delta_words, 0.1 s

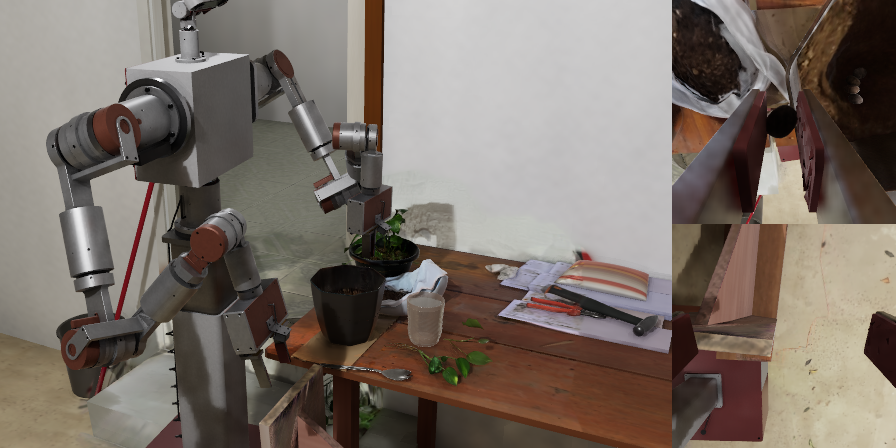R -118 778 1321, 26 96 -6, -34 3 -94, 84. L 82 742 1831, -2 100 2, -52 1 -85, 14. Camera 940, 0 34 94, 100 0 0

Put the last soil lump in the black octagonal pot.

R right 0 tipaway 0 L left 30 up 26 near 21 tipnear 1 cw 9 tipright 1 close 14
